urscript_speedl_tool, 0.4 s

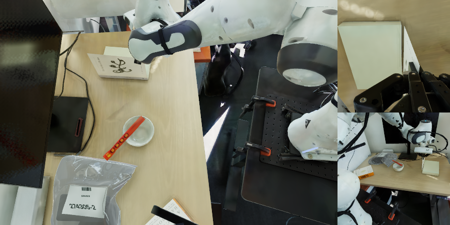R -126 775 547, -25 97 3, -13 0 -99, 3. Camera 950, 0 93 38, 100 0 0

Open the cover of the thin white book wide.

speedl(in_tool([0.080, -0.027, -0.033, 0.00, -0.02, -0.03]), a=5)
rq_move(255)
